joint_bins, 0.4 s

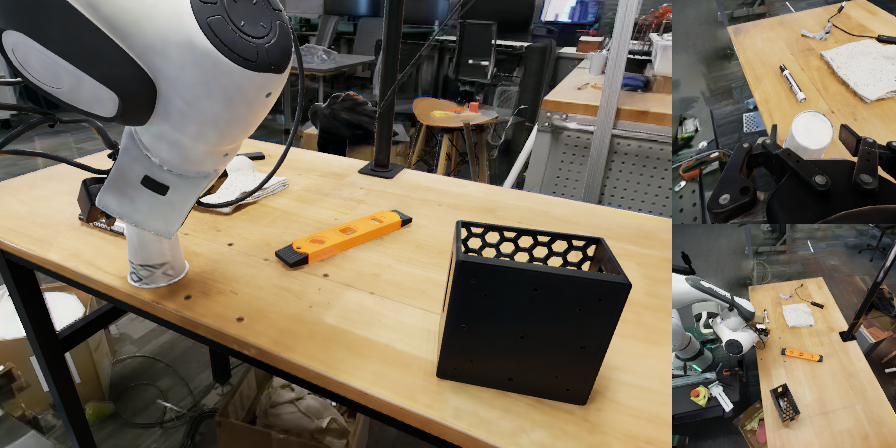R joints 21 -17 -35 -162 63 134 45, 383 66 93, 26 72 -64, 94 -35 -1, 80. Camera 66 -368 327, 78 43 -45, 49 -87 3

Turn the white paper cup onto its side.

127 134 133 129 137 128 121 177
